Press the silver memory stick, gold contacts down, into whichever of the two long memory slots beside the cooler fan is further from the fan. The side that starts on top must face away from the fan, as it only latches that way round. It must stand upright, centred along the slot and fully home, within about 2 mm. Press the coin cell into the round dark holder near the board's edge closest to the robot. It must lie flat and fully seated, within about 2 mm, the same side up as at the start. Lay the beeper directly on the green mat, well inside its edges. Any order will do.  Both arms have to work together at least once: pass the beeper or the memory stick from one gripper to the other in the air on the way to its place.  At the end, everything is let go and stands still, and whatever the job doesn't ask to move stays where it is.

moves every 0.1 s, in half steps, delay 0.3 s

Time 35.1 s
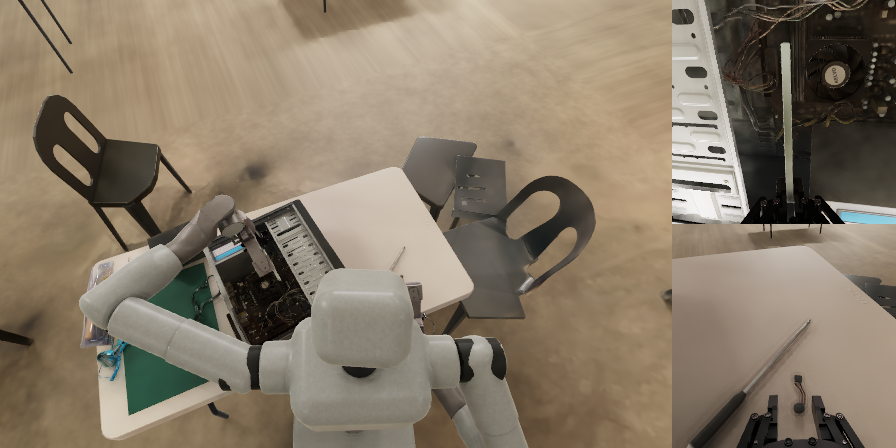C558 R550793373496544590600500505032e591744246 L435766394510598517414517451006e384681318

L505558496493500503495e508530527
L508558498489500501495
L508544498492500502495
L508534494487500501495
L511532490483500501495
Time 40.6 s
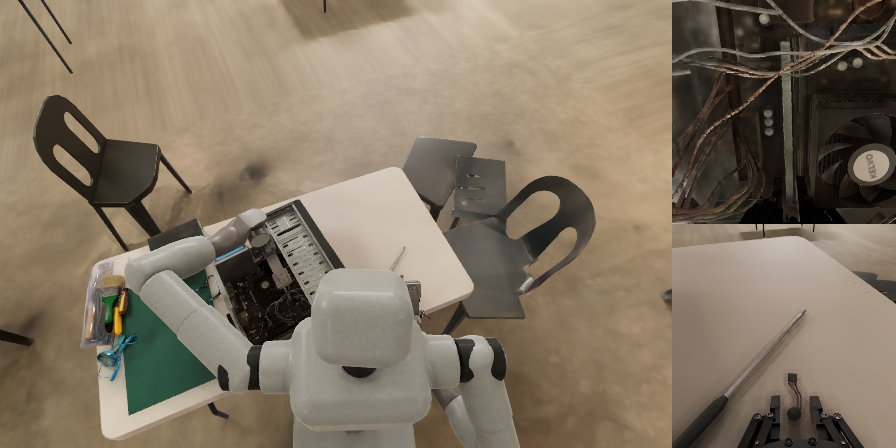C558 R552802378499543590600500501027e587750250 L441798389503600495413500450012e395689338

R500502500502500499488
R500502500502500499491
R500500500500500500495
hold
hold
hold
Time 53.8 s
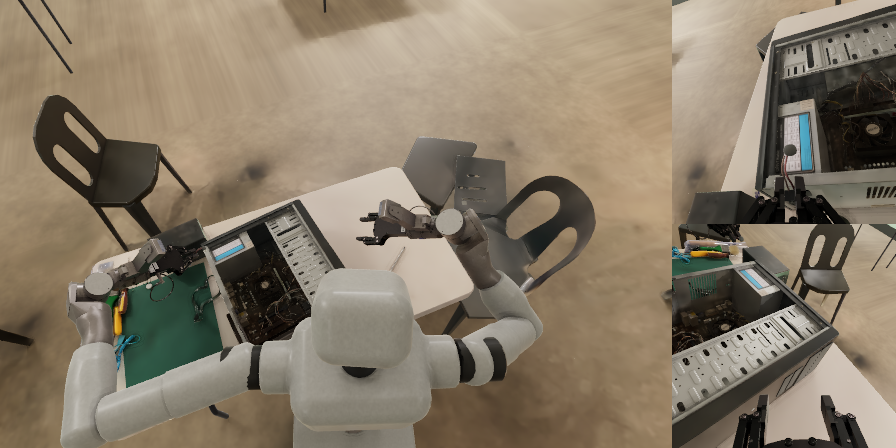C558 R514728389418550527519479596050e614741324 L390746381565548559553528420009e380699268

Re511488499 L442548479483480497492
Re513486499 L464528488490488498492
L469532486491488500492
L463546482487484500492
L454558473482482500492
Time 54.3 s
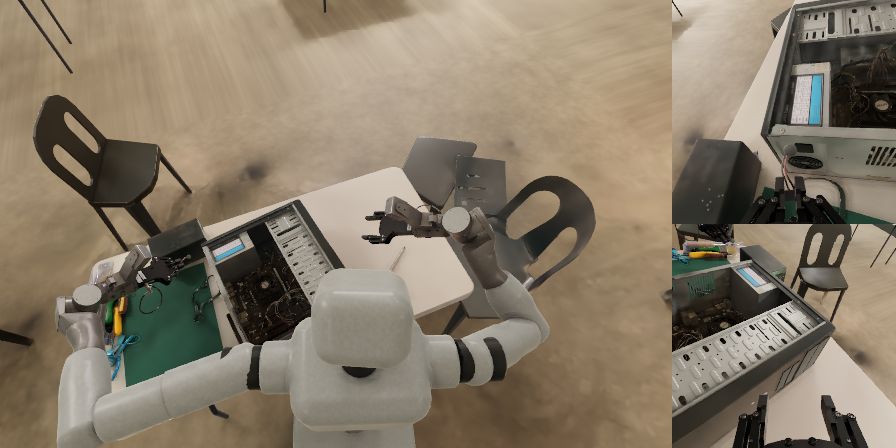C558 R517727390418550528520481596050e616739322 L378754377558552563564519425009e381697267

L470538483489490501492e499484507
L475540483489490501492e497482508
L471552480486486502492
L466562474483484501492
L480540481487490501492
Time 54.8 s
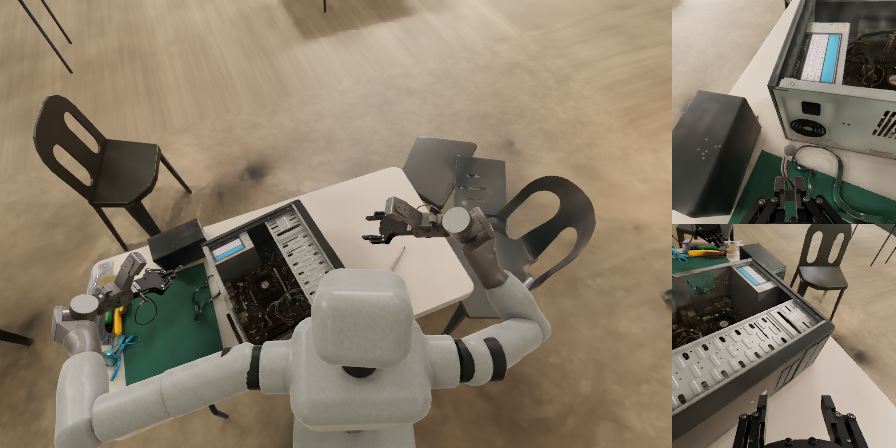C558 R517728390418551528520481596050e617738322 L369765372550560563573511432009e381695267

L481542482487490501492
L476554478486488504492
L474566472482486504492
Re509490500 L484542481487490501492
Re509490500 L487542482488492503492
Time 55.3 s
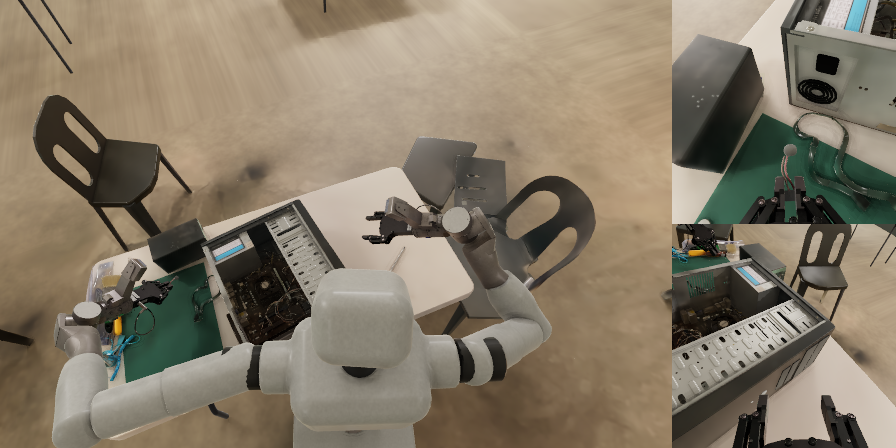C558 R517728390418551528520481596050e617738322 L362777367540568561580505441009e380693269

L484554479486490504492e496490520
L485558476486490502492e495490522
L486546480488490503492
L491538486490494502492
L498532492494498501492
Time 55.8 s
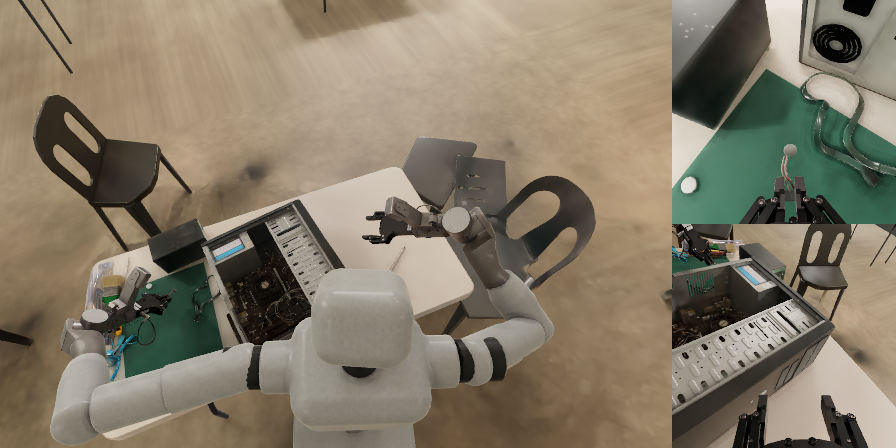C558 R517728390418551528520480596050e618737322 L358790361533576556586501449009e379693271

L498526496
L498522496498498501492
L496518497
L499514498497498499492
L497514499
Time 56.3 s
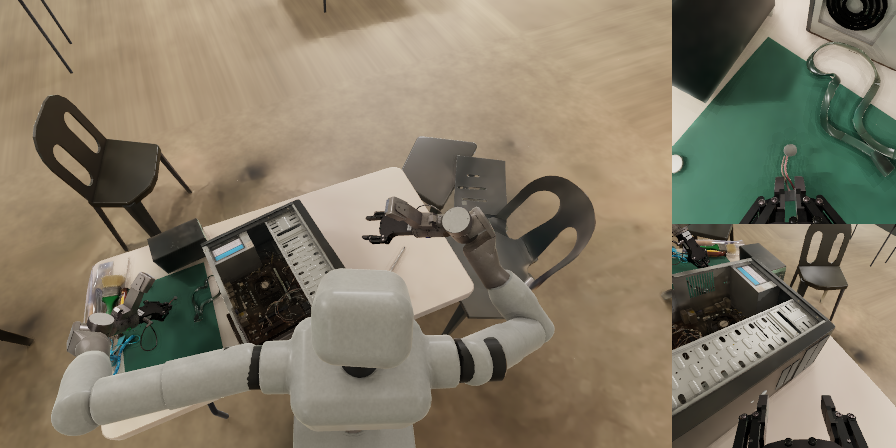C558 R517728390418551528520481596050e618737322 L356797359529579553587500451009e379693274

L501512502
L501512502
L501512502
L500508500
hold
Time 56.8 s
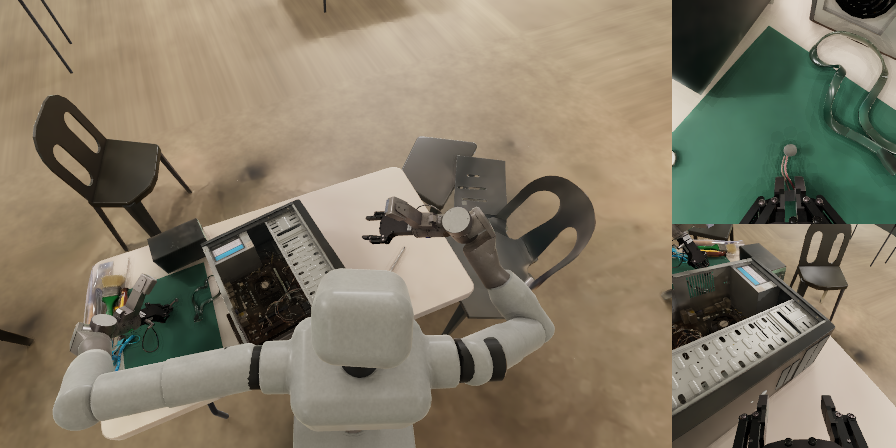C558 R517728390418551528520481596050e618737322 L356801359529580553588500452009e378694277

hold
hold
L499500503500500500514
L499500503500500500512
L500500500500500500509
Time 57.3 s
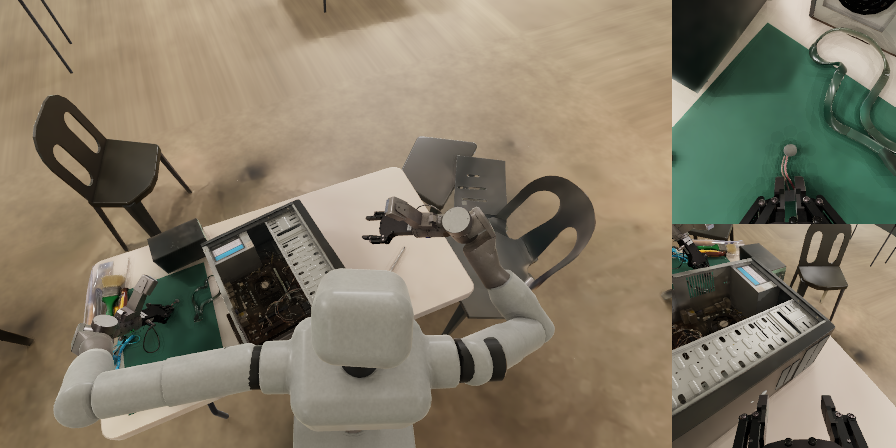C558 R517728390418551528520481596050e618737322 L356802358529580553588500452009e378694277

hold
hold
hold
L486464504496498502500
L472428506493498503500
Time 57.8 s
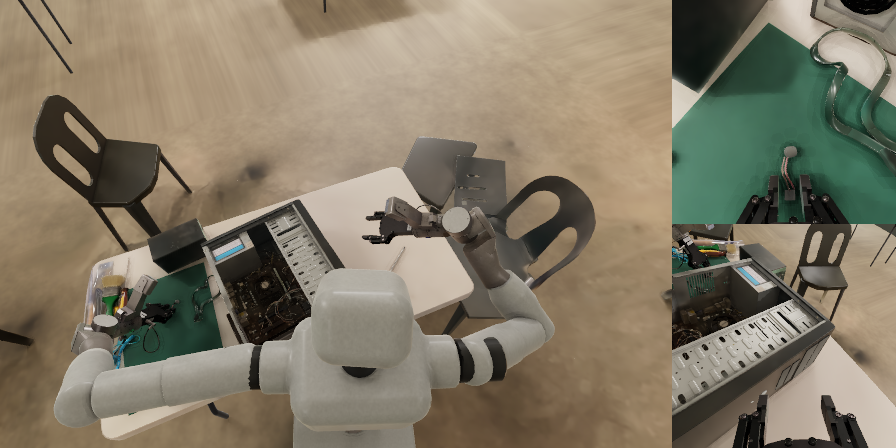C558 R517728390418551528520481596050e618737322 L356802359529580553588500452020e378694277

L454428530491498509500
L450452545487496510500
L455466550487496510500
L450480550483498510506
L448492550481498511506
L455496550485496511500
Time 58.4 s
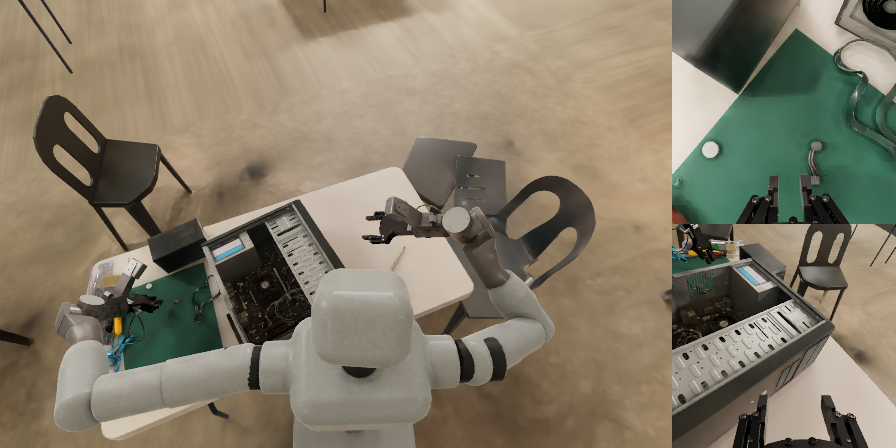C558 R517728390418551528520481596050e618737322 L346790364522588542589499455020e378694279

L462500537488496508507
L470502530489498505507
L476504524492498506500
L479502521494498505500
L483502515495498503500
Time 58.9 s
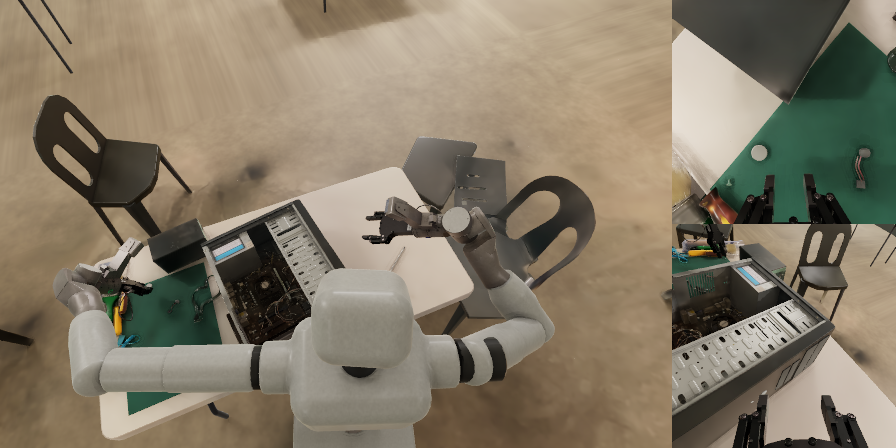C558 R517728390418551528520481596050e618737322 L336790373515595529590499457030e377699294

L485502511495498504500
L488502508495500504500
L491500509
L488502508496500502500
L487502506495500503500
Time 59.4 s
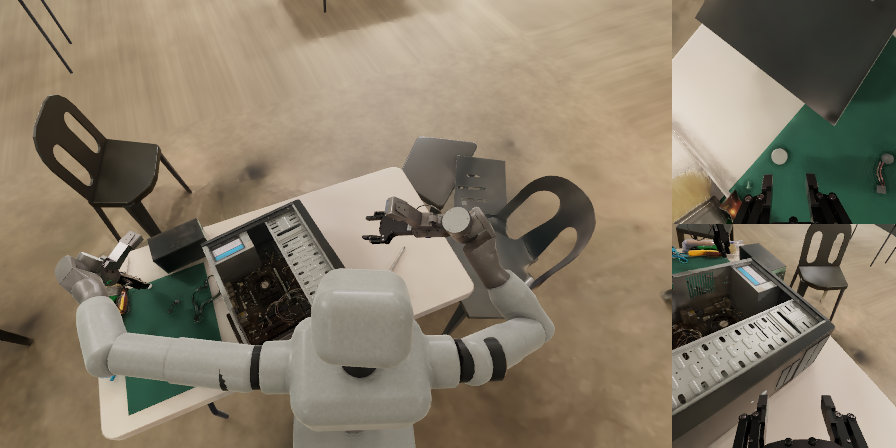C558 R517728390418551528520481596050e618737322 L332790376512596525591500459031e378701302

L492502506
L495500504
hold
hold
hold
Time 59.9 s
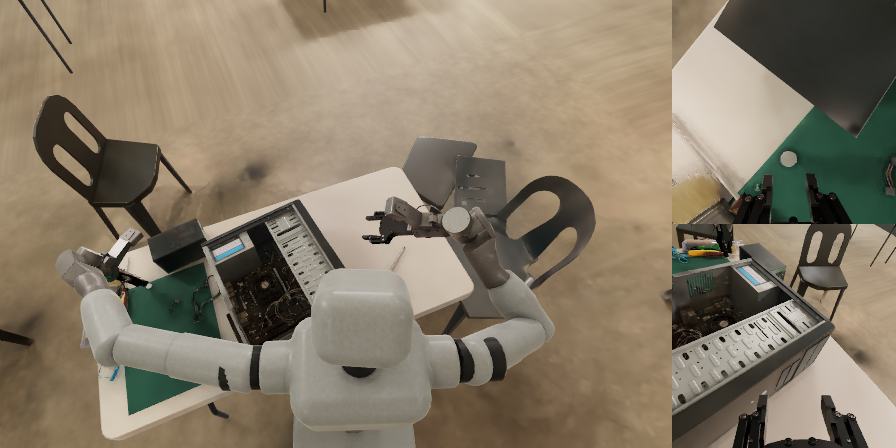C558 R517728390418551528520481596050e618737322 L330791378511597523591500459031e379703307

L500506500
L501510502
L501512502
L501508502
L501508502
L501510502
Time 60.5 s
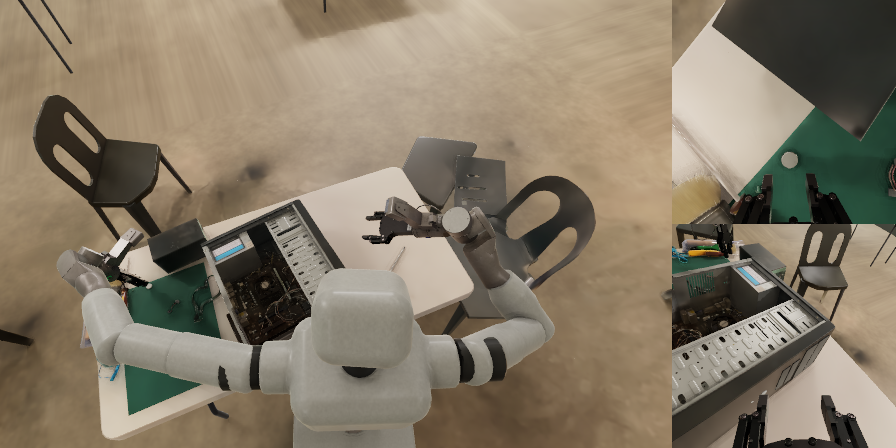C558 R517728390418551528520481596050e618737322 L330792378510597522591500458031e379703308

L501512502
L501508502
L501508502
L502510504
L504512503
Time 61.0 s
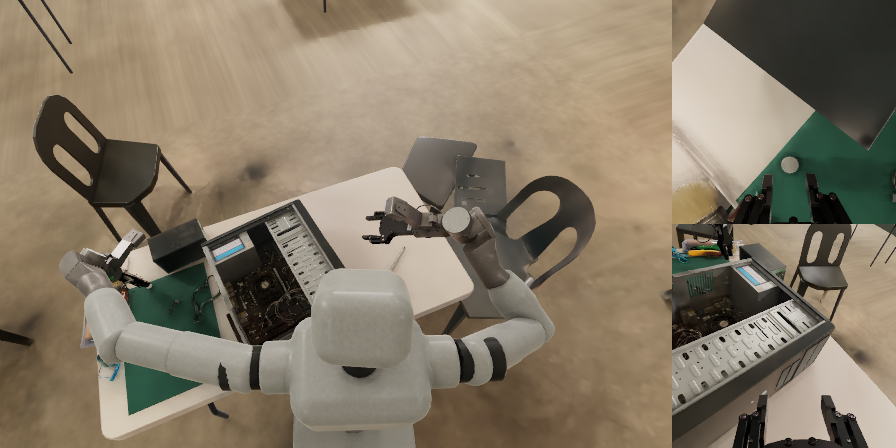C558 R517728390418551528520481596050e618737322 L330794379510597522591500458031e380704309

L503508501
L501510502
L502512504
L502512504
L501508502
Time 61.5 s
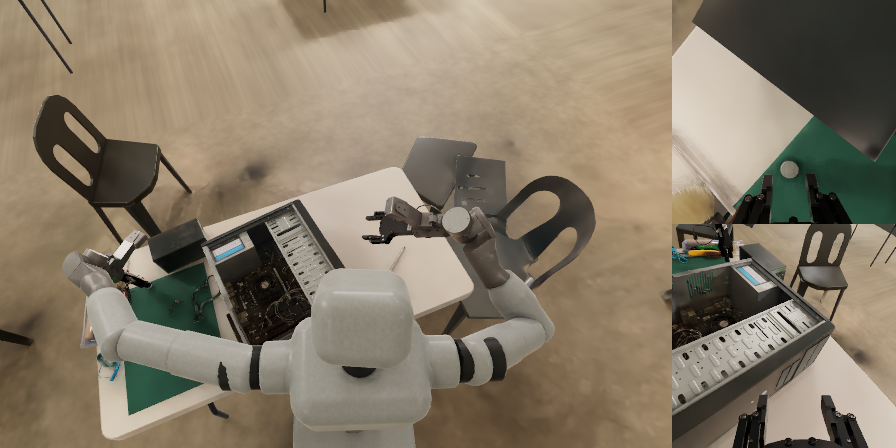C558 R517728390418551528520481596050e618737322 L331796379510597522591500458031e380705310

L501508502
L501510502
L501512502
L501508502
L501508502
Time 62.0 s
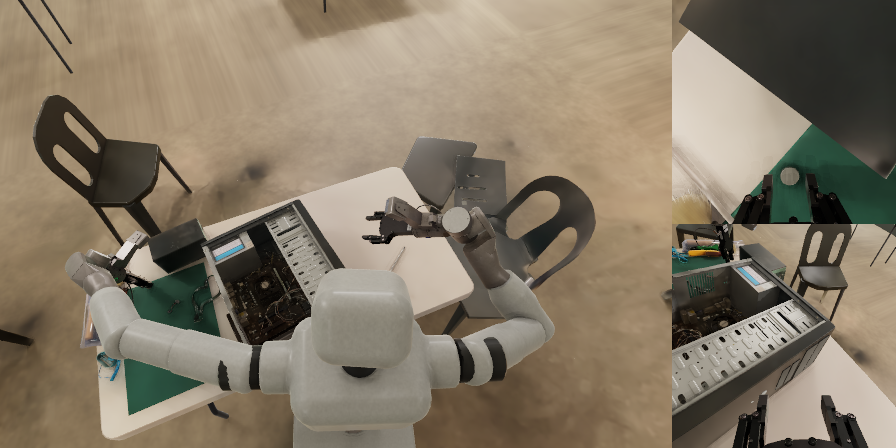C558 R517728390418551528520481596050e618737322 L331799380510597522591500458031e380706311

L501510502
L501510502
L501510502
L501508502
L500508500
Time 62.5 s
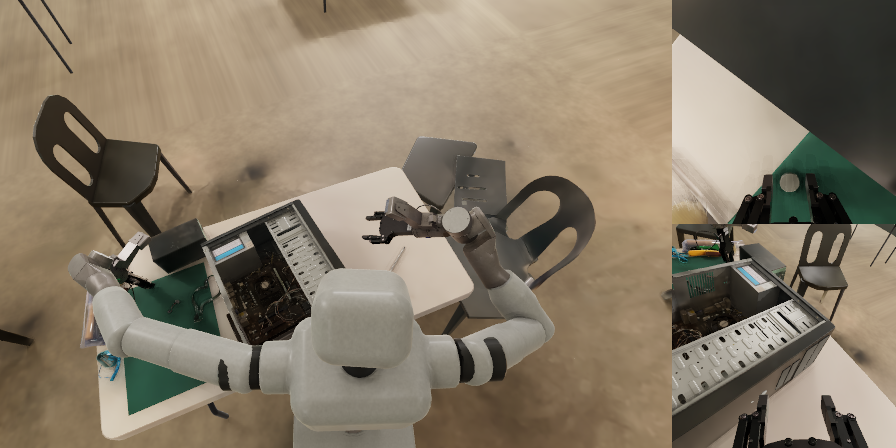C558 R517728390418551528520481596050e618737322 L331801380510597522591500458031e381707313

L500508500
L501508502
L501510502
L500500500
L500500500
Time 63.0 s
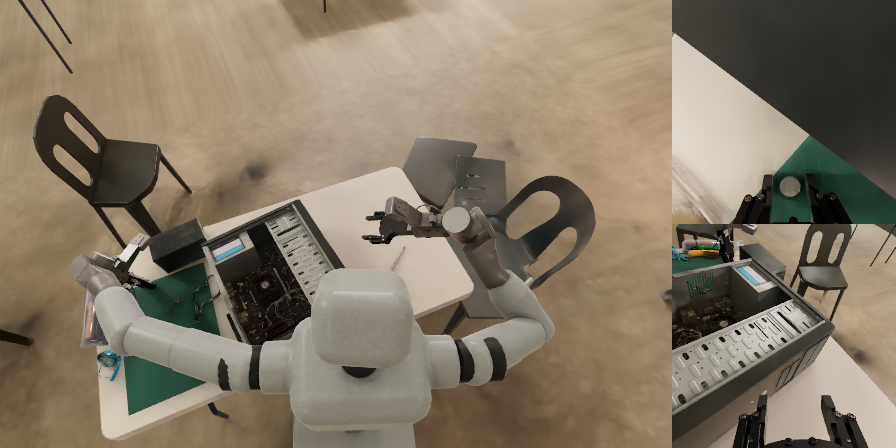C558 R517728390418551528520481596050e618737322 L331802380510597523591500458031e382708313

hold
hold
hold
hold
L501500497500500500494
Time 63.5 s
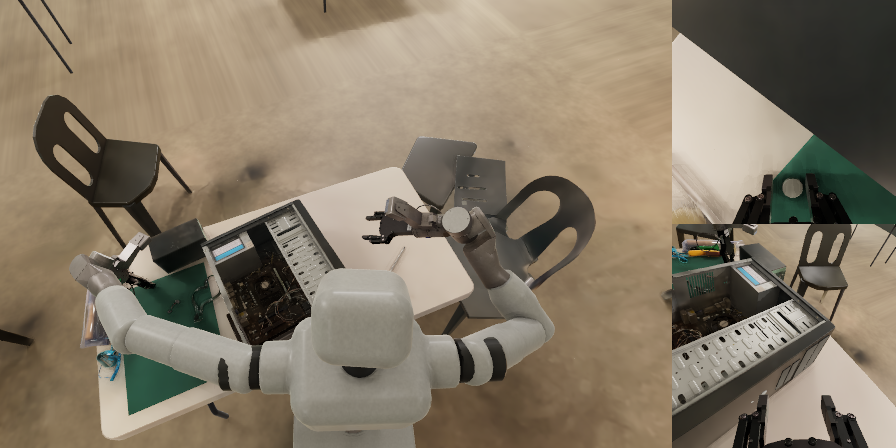C558 R517728390418551528520481596050e618737322 L331802381510597523591500459031e382709314

L504502498502500499494
L504502498502500499490
L502500499500498500493
L502500499
hold
hold
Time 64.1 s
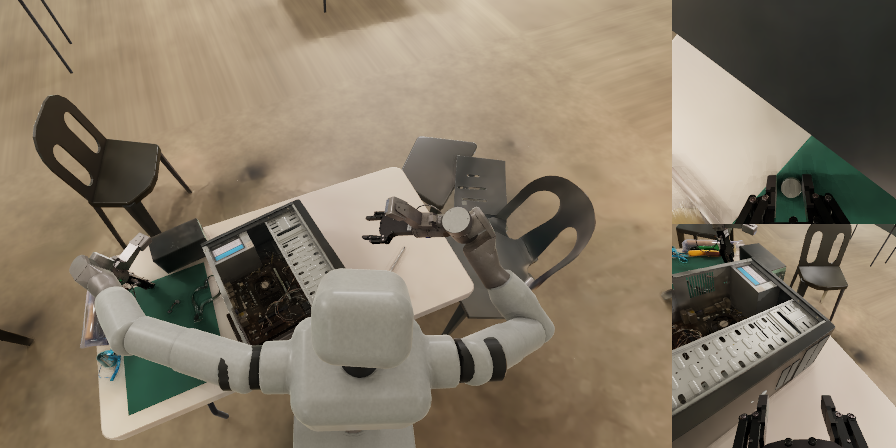C558 R517728390418551528520481596050e618737322 L331803380510597523591500459021e382708313

hold
L501506502500500500489
L501510502500500500489
L501508502500500500492
L503506501500500500492
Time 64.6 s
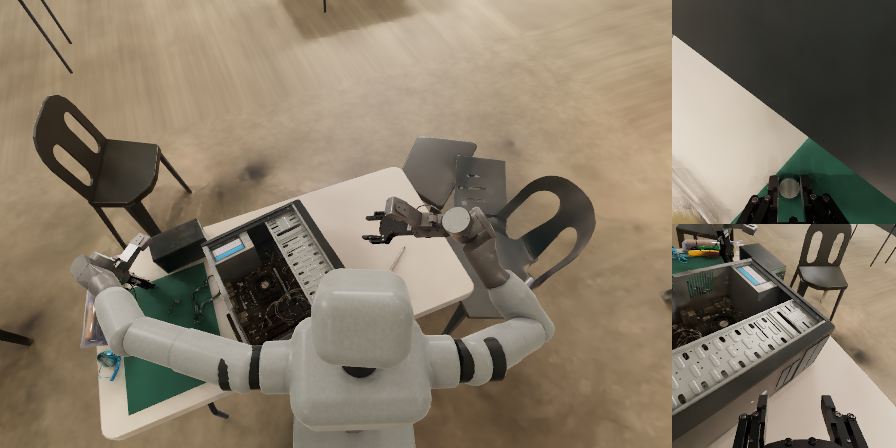C558 R517728390418550528520481596050e618737322 L331803380510597523591500459019e381708313

L504506500500500500492
L504506500
L504504500
L504502498
L504500498
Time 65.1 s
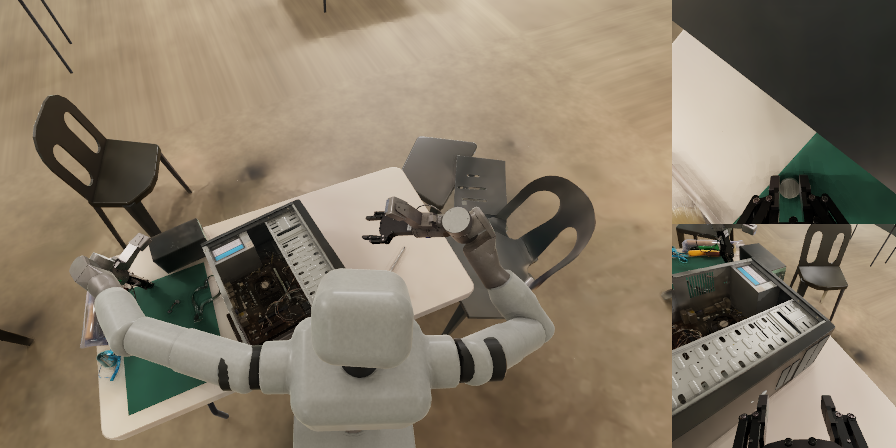C558 R517728390418551528520481596050e618737322 L331803381510597524591501459018e381708313

L500500500
L500500500
hold
hold
hold
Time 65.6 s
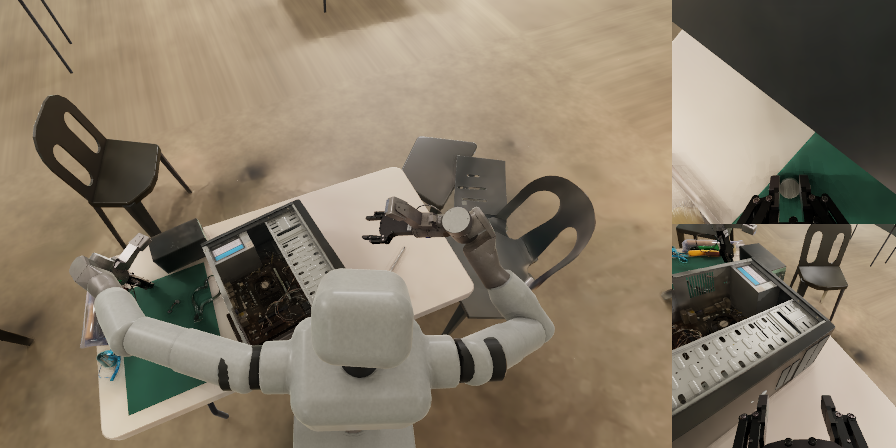C558 R517728390418550528520481596050e618737322 L331803381510597524591500459018e381708313

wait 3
L486454504511510506490
L474408510521522512490
L466384512526526514490
L472384520527526511490
L481390522527524511490
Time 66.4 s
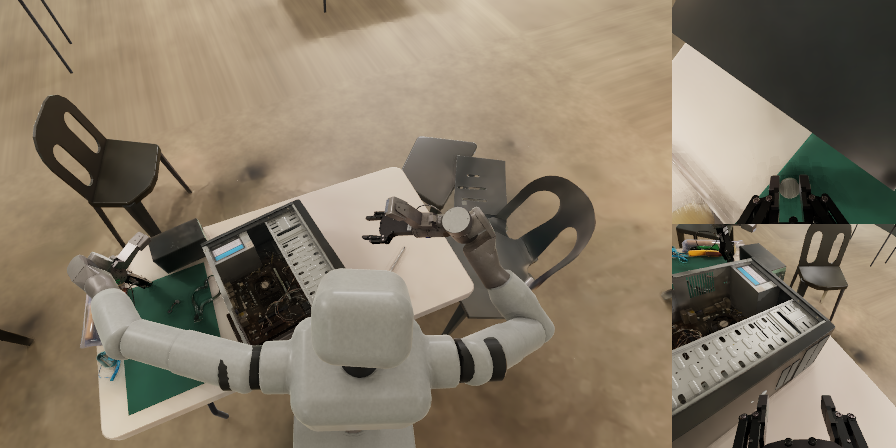C558 R517728390418550528520481596050e618737322 L328795381508595529587507452018e380705308

L489394527529524511490
L521410535530526508490
L546426536529526506490
L562444529522526505490
L563456521517524503490
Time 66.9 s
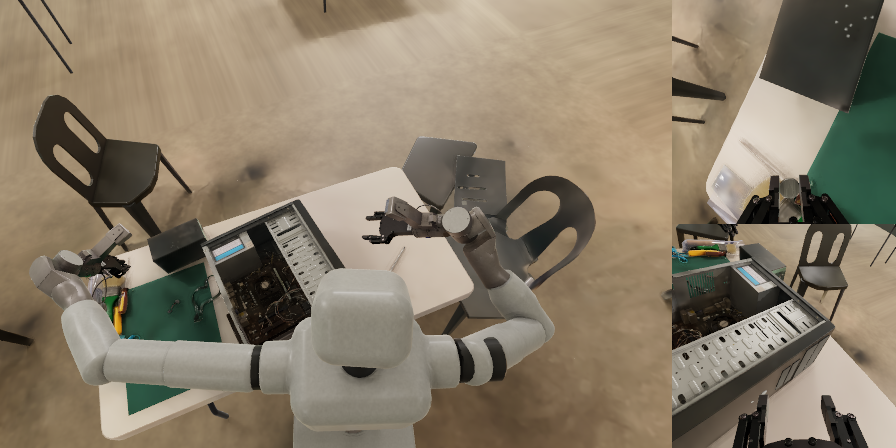C558 R517728390418550528520481596050e618737322 L325769387507587550572530437018e377698295

L559462519514522502490
L561468513512522503490
L566470509511522504490
L570472507510524502490
L543480507507514501490
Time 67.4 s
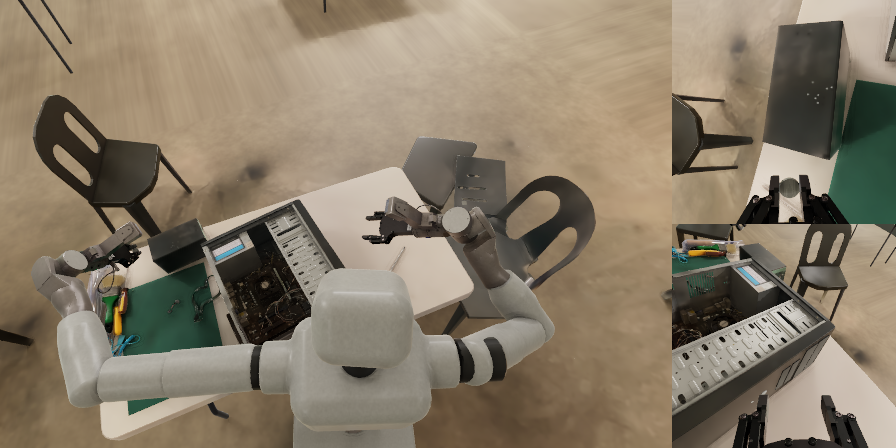C558 R517728390418550528520481596050e618737322 L339759392516579559558541430018e377697286

L544484504505514502490e501484488
L558480502506520504490e501482484
L572484499505524502490
L548490500504516500490
L548488500505516502490
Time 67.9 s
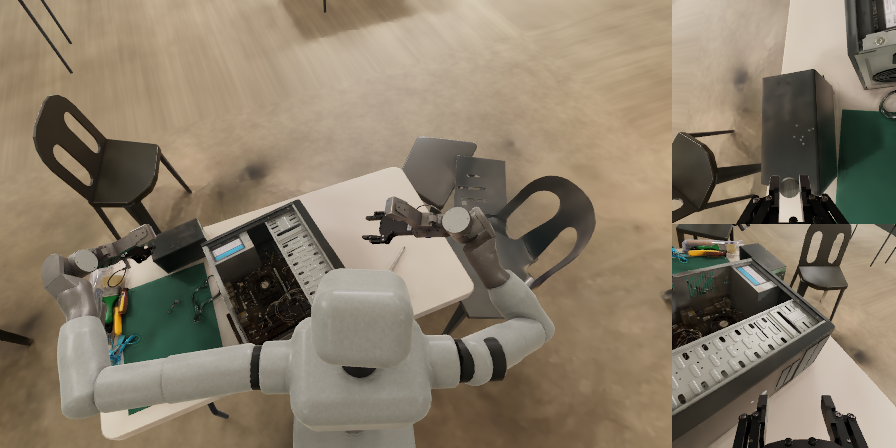C558 R517728390418550528520481596050e618737322 L355753393525575561542548423018e377695281

L561486498505520502490
L572486498505522502490
L547488498504514503490
L549490497504516503490
L562488495505522502490
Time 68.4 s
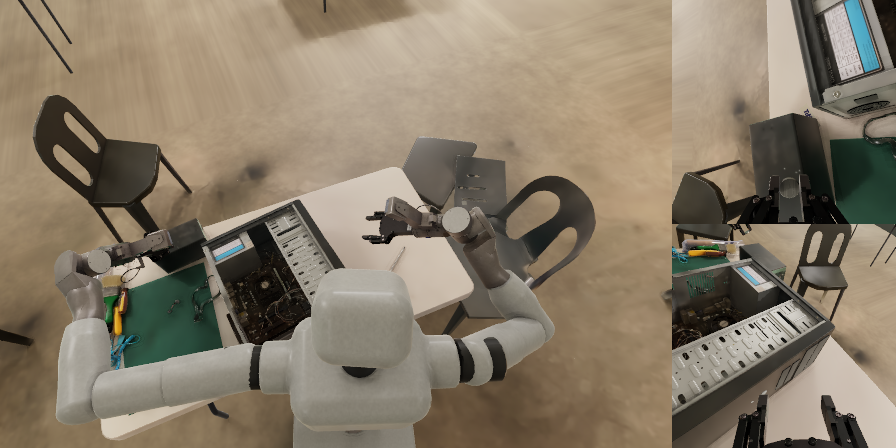C558 R517728390418550528520481596050e618737322 L369751393533573559529552419018e378694278

L573488495506524504490
L547492496504514503490
L550492494503516501490
L562492491504520503490
L572492489503524505490
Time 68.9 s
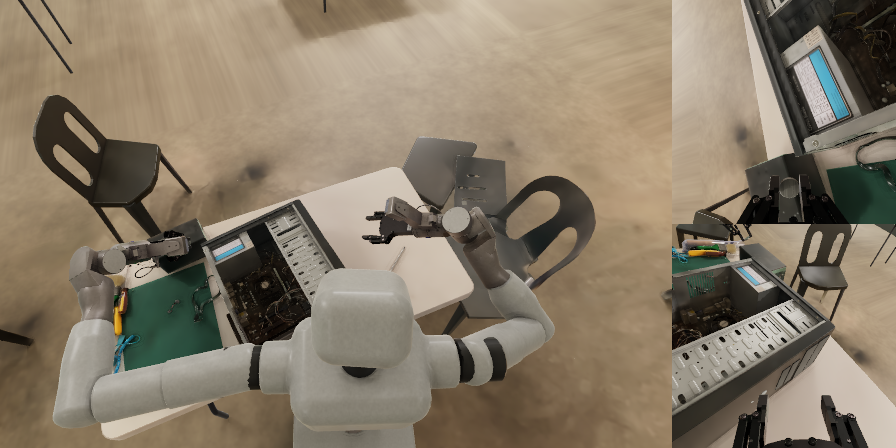C558 R517728390418550528520481596050e618737322 L384749391541573555514555417018e378693276

L548494493502516504490e500488500
L549496491504516503490e501488502
L563502484502522504490
L573502481500524504490
L550498490501516502490
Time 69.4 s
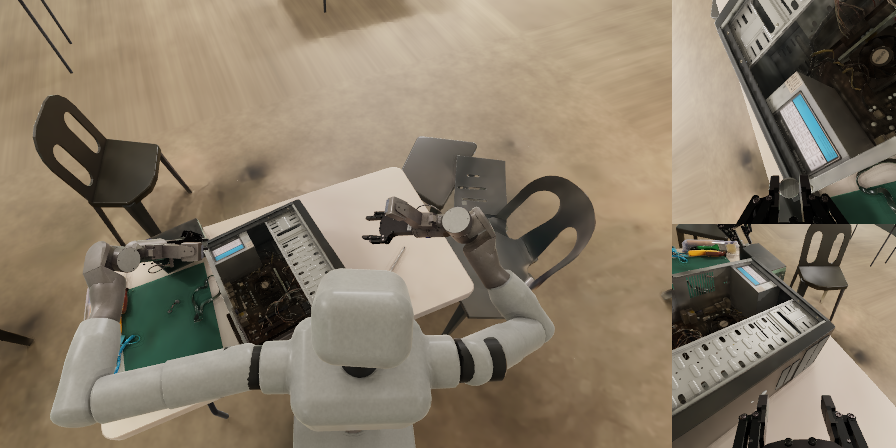C558 R517728390418550528520481596050e618737322 L398748389547573550499557418018e378692276

L550500488502518504490
L560504483501522506490
L574504479501526506490
L549500486502516504490
L545504483500516504490
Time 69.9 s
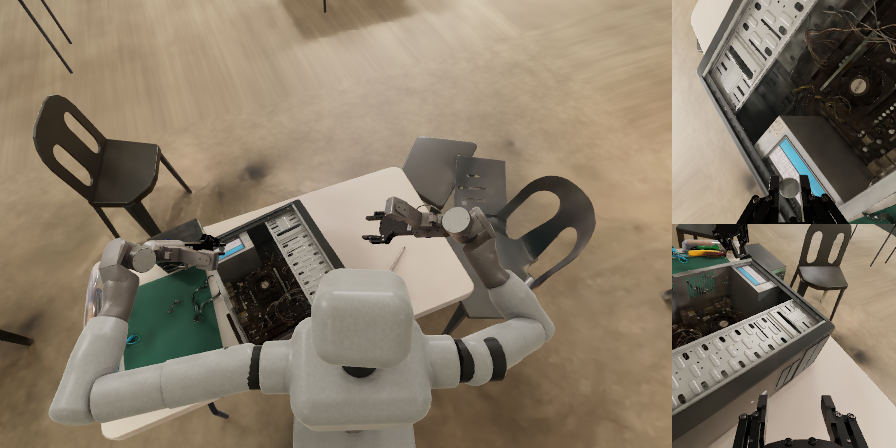C558 R517728390418550528520481596050e618737322 L412749385552574541483557419018e378692276

L555510476499522507490
L568510471499526507490
L565514465497526508490
L561520461495526509490
L556520463495524509490
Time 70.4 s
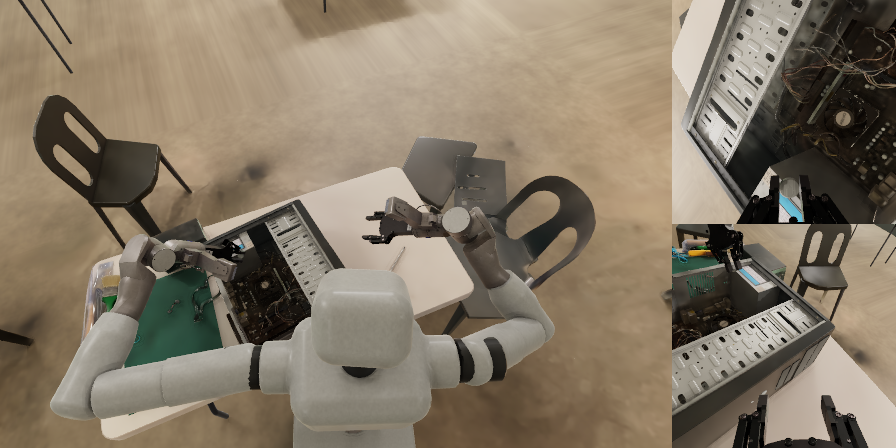C558 R517728390418550528520481596050e618737322 L426751379555578531466555424018e378693278

L549524458494524511490
L543530451492524515490
L538528454493522512490
L528532452490520511490
L519540445487520515490
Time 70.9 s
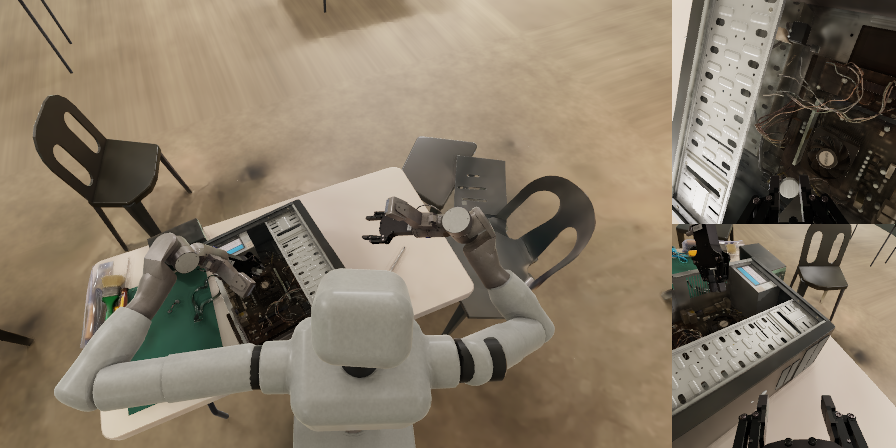C558 R517728390418550528520481596050e618737322 L440757369552584515445547431018e377694282

L515538447487518515490
L503538446487514515490
L494542443485512516490
L490544441483512517490
L497548464489510514490
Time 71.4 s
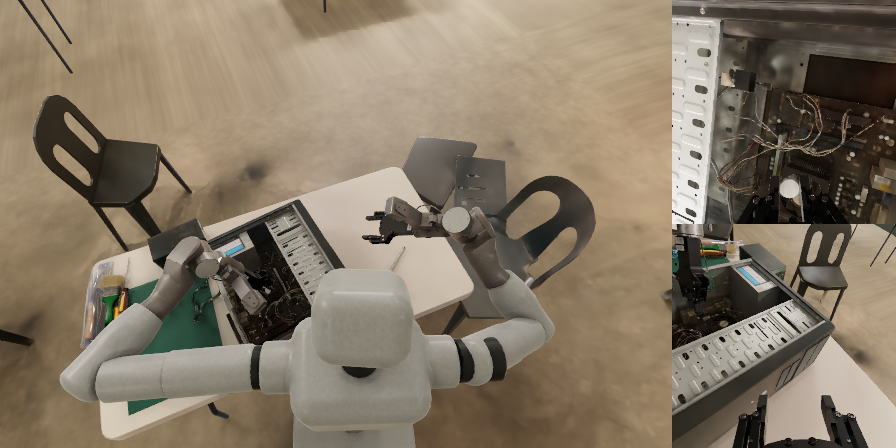C558 R517728390418550528520481596050e618737322 L444767355540592498427530438018e377696287

L504552485493508510490
L507532492495506504490
L505528496495506504490
L502532499496506506490
L505532496496504506490
